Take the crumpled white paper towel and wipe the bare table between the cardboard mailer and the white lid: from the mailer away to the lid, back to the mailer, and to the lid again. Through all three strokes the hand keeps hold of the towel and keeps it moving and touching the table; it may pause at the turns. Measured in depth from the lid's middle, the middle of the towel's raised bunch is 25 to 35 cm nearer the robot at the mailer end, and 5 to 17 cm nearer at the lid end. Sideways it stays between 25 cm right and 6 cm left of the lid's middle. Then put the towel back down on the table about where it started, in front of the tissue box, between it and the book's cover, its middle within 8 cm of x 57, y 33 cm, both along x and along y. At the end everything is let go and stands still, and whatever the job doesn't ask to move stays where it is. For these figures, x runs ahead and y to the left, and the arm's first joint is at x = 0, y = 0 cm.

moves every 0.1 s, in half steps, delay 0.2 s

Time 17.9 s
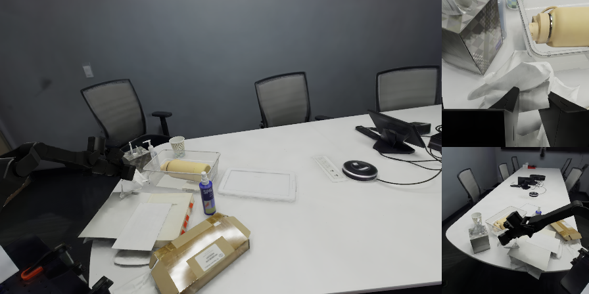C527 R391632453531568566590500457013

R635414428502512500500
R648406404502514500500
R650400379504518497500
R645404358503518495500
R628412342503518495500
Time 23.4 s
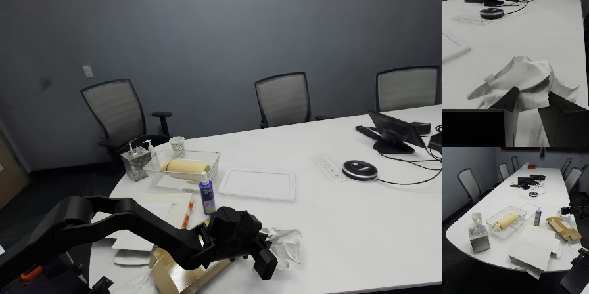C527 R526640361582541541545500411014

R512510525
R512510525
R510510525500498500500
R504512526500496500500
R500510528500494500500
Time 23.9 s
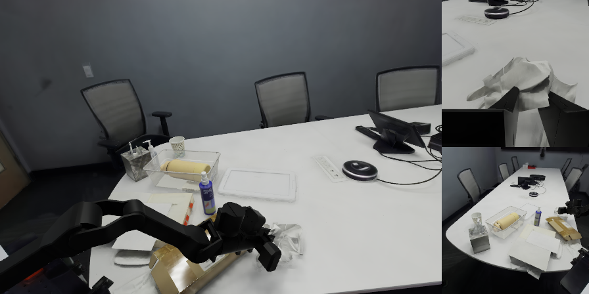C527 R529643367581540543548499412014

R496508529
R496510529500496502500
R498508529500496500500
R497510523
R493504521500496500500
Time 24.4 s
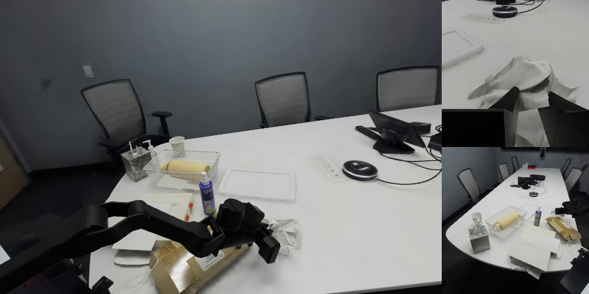C527 R529645374579541547551500414014

R489500524502494500500
R488502526502494498500
R486504528502492498500
R489502524502494498500
R487502524502494498500
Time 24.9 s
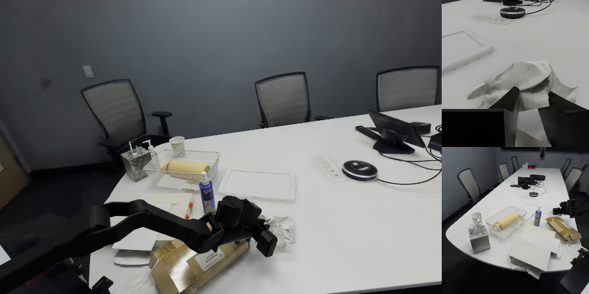C527 R527645380577539550555500416014

R488500526502494498500
R486500528502494498500
R488500528502494498500
R489502524502494498500
R489500522502494498500
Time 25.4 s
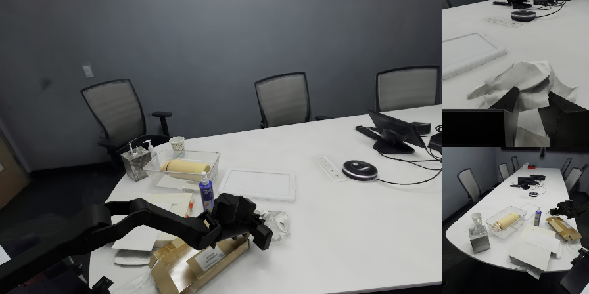C527 R524645387575537555559500419014

R487500524502494498500
R486500528502494498500
R488500528504494497500
R489502524502494498500
R489502524502494498500
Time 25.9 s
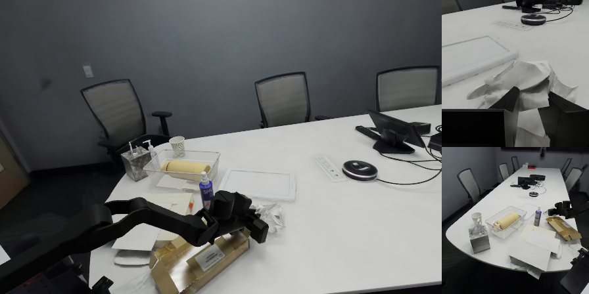C527 R521645393573534559563500422014

R489500524502494498500
R486500528502494498500
R486500530502494498500
R489500524502494498500
R491500522502494498500
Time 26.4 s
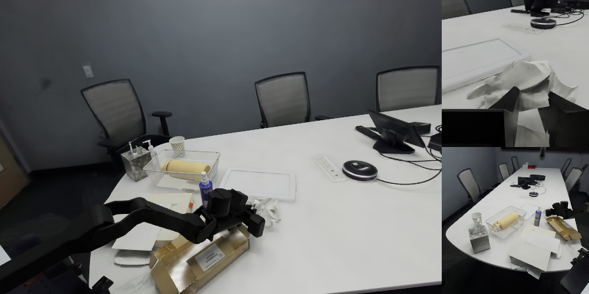C527 R518645399571531563567500425014

R489500524502494498500
R488500528504494497500
R486500528504494497500
R489500522
R489502522500494498500
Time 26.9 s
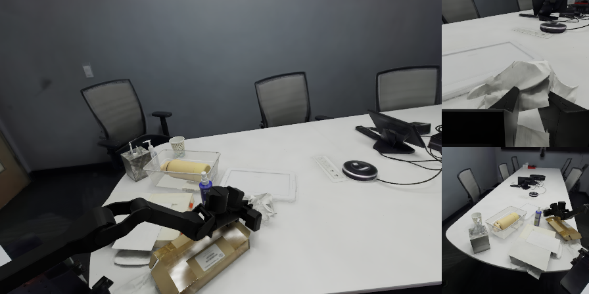C527 R516645406568528567570500429014

R490500526502494498500
R488500528502492498500
R486502528502492498500
R487502524
R494502513
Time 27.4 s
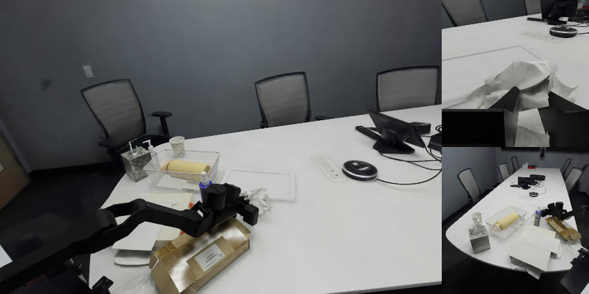C527 R513645412565526571574500433014

hold
R502502488500502502500
R504504475498506502500
R508506469497508505500
R508502469499508504500
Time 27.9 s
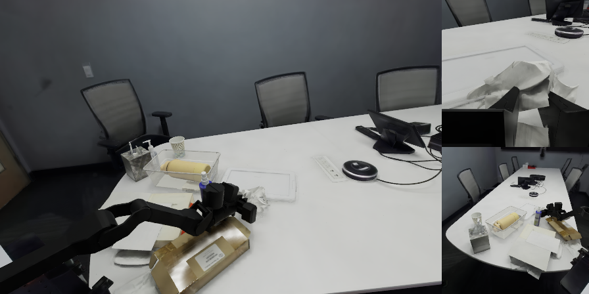C527 R512646411565526571574500433014

R506500471498506502500
R506504469496506503500
R506504471496508503500
R505502481498506502500
R503504481498504502500
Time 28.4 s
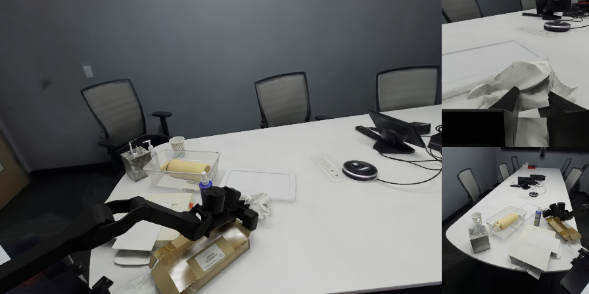C527 R514646404569530566569500428014

R504502475498506502500
R506504471497506505500
R508504471497506505500
R506504471499508504500
R504504469498508502500
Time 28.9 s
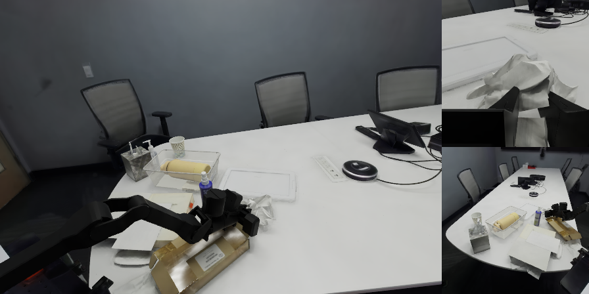C527 R515646398571533563566500425014

R506504469498508502500
R503502481
R505502481498504502500
R506502475497506505500
R506504471497506505500
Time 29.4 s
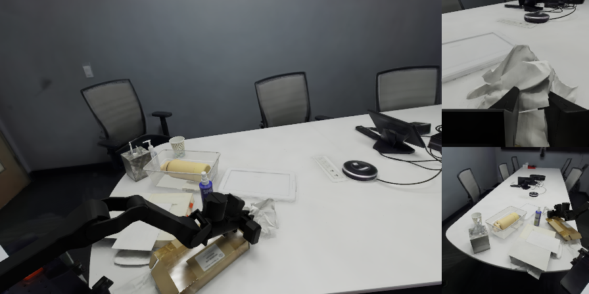C527 R516647392574535558562500422014

R508504469499508504500
R506506471498508502500
R506502471498506502500
R508502469497506505500
R503502481
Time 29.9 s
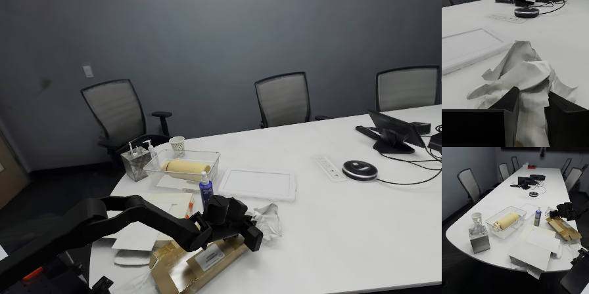C527 R518648384576538553557500418014

R503502481498506502500
R505504477498506502500
R506504471499506504500
R507502467499508504500
R508502471498508502500
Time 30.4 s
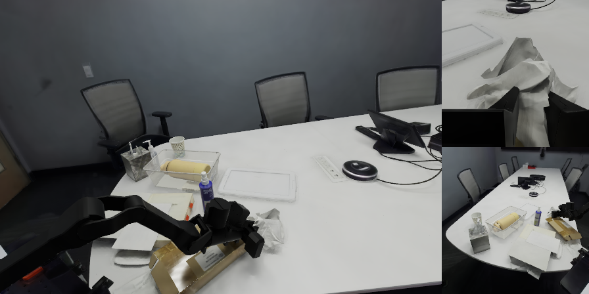C527 R519648378577541548553500415014

R506504471499506504500
R506504471499506504500
R503502479
R499500504500500500500
R493498523500496498500
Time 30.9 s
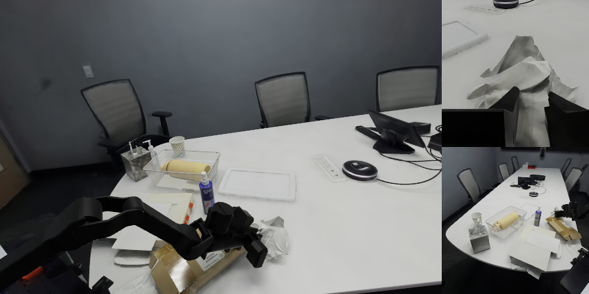C527 R521648371579544543548500412014

R492498531501494496500
R492500529502492498500
R492500529502492498500
R494498529501494496500
R492500529501494496500
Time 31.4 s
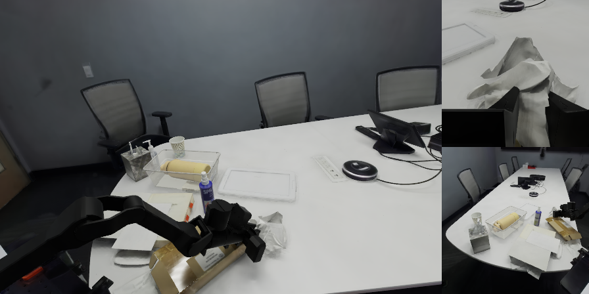C527 R520647378578541548552500415014

R495500519
R495500519502494500500
R495498523502494498500
R492498529502492498500
R492498529502492498500
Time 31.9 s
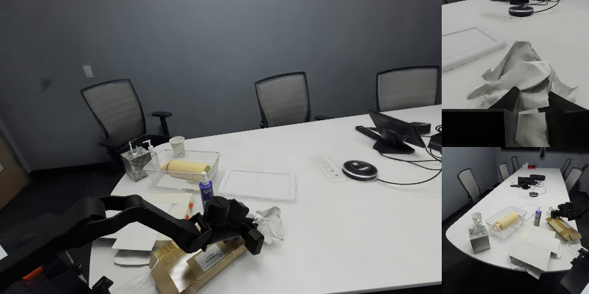C527 R519647384576539552556500417014

R492498529503494495500
R494500529501494496500
R494500529502494498500
R495498519
R495500519502494498500
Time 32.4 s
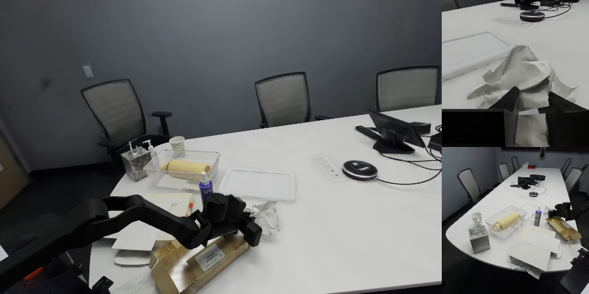C527 R517646391574535557561500421014

R493500523502494498500
R494498529502492498500
R492500531504492497500
R492498531504492497500
R492500527502494498500
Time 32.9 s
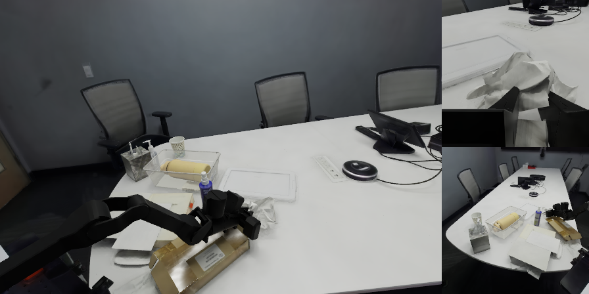C527 R516646398571532562566500424014

R492498525502494498500
R495500519
R496502517502496498500
R497500519502496498500
R496500517502496498500
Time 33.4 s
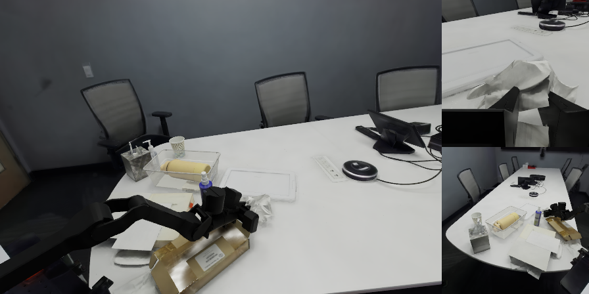C527 R514645404569530566569500427014

R496498517502496498500
R496502515500496500500
R496500515500496500500
R496500513502496500500
R497500510
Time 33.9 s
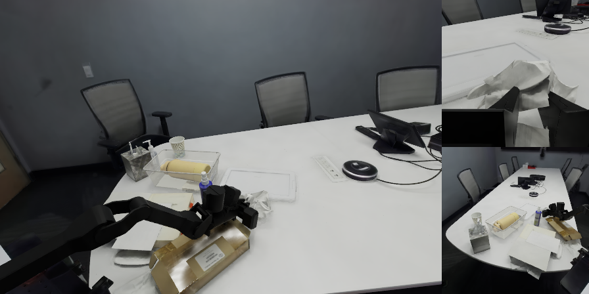C527 R514645407568528568571500429014

R497502508500498498500
R497500510
R497502508500498500500
R496500511502496500500
R497500508
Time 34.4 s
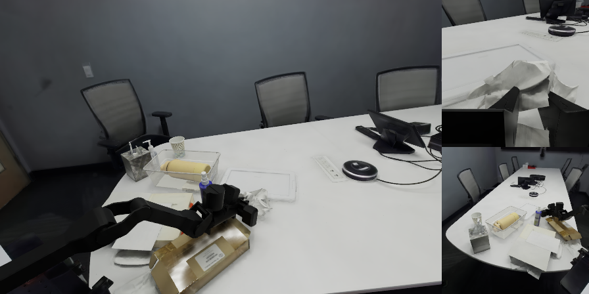C527 R513645410567527570572500431014

R497502508
R497500510500498500500
R499500508502496500500
R497500508
R497502508
